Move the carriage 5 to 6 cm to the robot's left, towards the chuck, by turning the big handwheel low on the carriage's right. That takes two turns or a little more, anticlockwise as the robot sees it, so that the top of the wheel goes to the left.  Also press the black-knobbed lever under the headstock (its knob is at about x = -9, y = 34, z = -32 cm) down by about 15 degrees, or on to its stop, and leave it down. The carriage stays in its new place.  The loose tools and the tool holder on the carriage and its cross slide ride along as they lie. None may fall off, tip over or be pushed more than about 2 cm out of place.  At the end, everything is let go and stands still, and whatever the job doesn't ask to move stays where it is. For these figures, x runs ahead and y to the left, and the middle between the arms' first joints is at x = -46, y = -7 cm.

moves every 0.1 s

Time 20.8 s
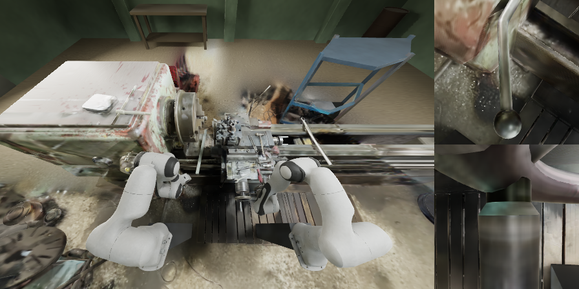C558 R589807300485599496599515500010e613661313 L422801326494600507582501557007e428650313

R530556494
R533550494
R544543494
R552537494
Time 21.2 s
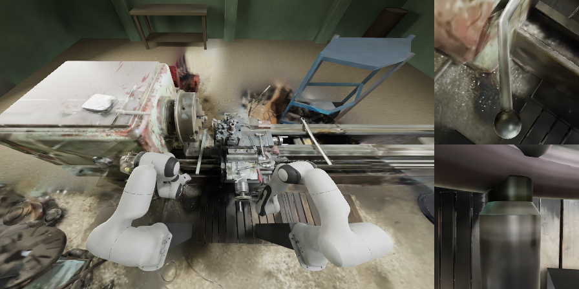C558 R595818300486599496599514501010e617671313 L422801326494600507582501557007e428650313

R549529494
R552521494
R554513494
R546510494
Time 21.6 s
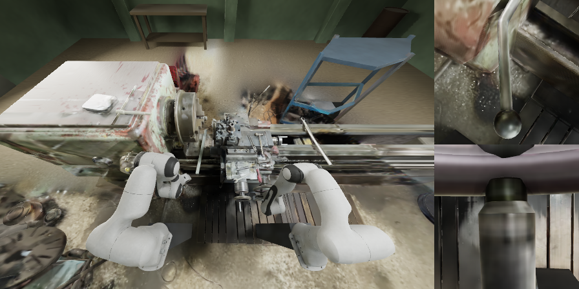C558 R608823300486599496599514499009e627676314 L422801326494600507582501557007e428650313

R545502495
R546493495
R544489495
R549474495
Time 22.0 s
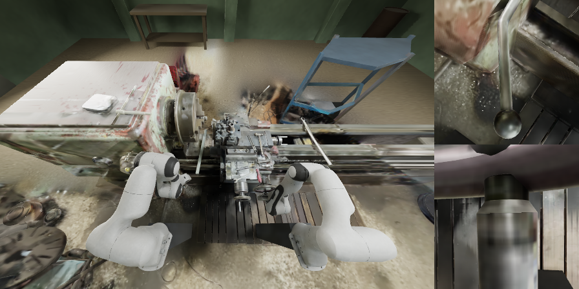C558 R617822300484599497599516499010e637676315 L422801326494600507582501557007e428650313

R555459495499499498500
R550450494498499497500
R545441495498499497500
R533445495497499497500e518443504
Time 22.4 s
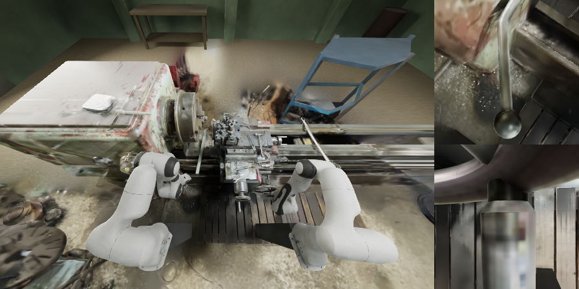C558 R626813300484599498599516500009e644669316 L422801326494600507582501557007e428650313

R522452495498499497500
R515464495498499498500
R510476495498499498500
R507484495
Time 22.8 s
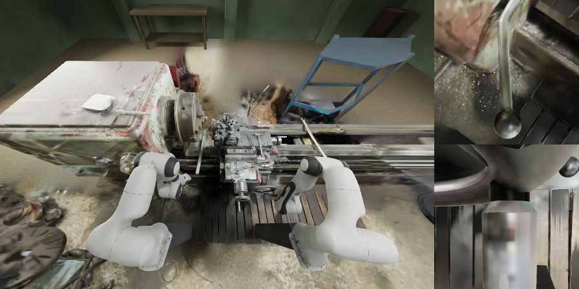C558 R629807300485599498599515501009e647662317 L422801326494600507582501557007e428650313

R506489495
R500500500500500500500
hold
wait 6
R500499500500500500540 L500510500
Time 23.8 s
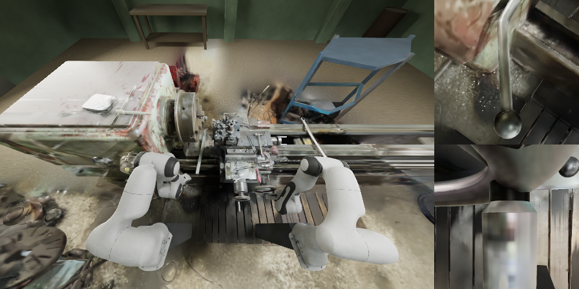C558 R629807300485599498599515501015e647662317 L422801326494600507582501557007e428651313

R500499500500500500540 L500520500499499500500
R499498500500500500529 L501529500
R496497500500500501508 L501535500
R496490500 L501535501
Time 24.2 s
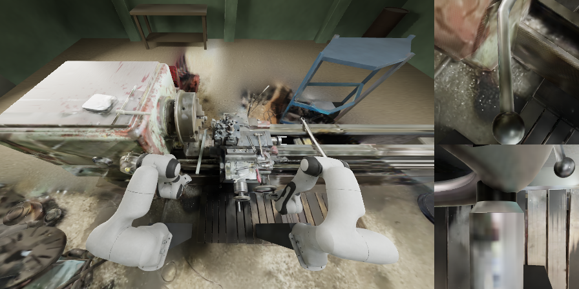C558 R630807300486599498599514500050e647661317 L422808325494600506582501557007e428657313

R497484500 L501534501
R499472499 L500530503
R500461498 L500526504
R502450498 L500526504
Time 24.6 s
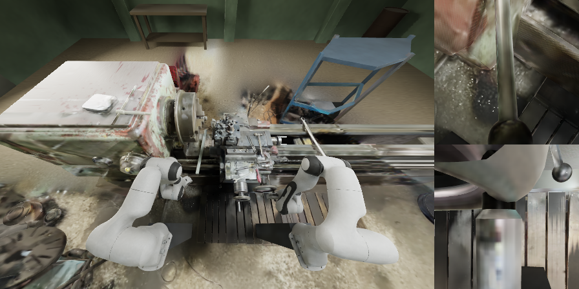C558 R631803301486599499599514501050e647658316 L422816325494600506582501557007e428665313

R503444497e512441495 L500526505
R503444496e513441492 L500530506
R502447495 L500535507
R500455494497499501500 L500537508
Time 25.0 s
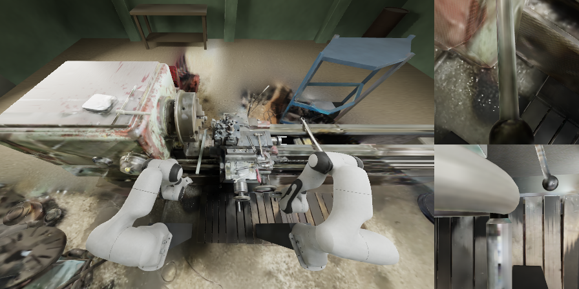C558 R633791302486599501599514499050e649646316 L422821324494600505582502557007e428671312

R498462493497498501500 L500537509
R496471493497498501500 L500534510
R495478493497498501500 L500530510
R495485494497498501500 L500525510
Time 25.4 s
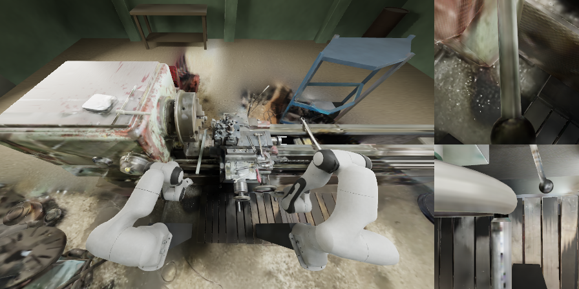C558 R634785302486599501599514499050e650639314 L422829324494600505582502557007e428677311

R495489494497498501500e508485495 L500521510
R495491495497498501500e509487495 L500517510
R496491495497499501500 L500514510
R497491495497499501500 L500512509
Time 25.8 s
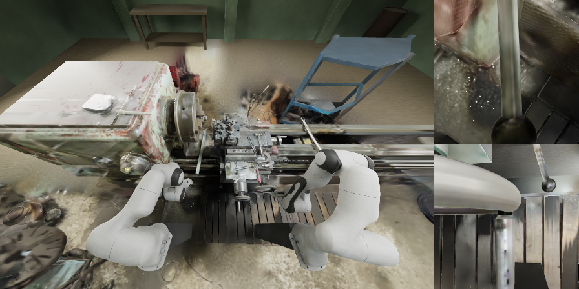C558 R633784301485599500599515500050e652638314 L422831324495600505582502557007e427680310

R498491496 L500512509
R499493498 L500506509
R499495499 L500500508
L500486507
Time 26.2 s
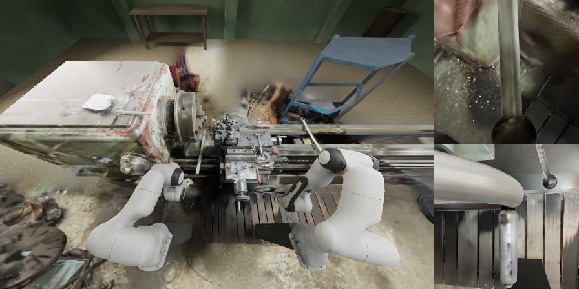C558 R633782300485599498599515501050e653635313 L422831324495600505582502557007e427680310

L500472506
R500503500 L500457505
R500503500 L500444502
R500503500 L500446498
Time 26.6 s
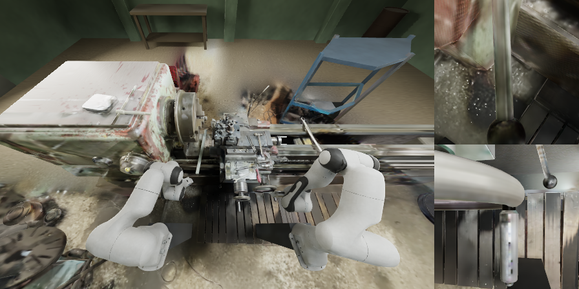C558 R633781300485599498599515501050e653635313 L422826326495600507582500557007e428675311

R500503500 L500446495
R500503500 L499449493
R500503500 L499453493
R500503500 L498461493
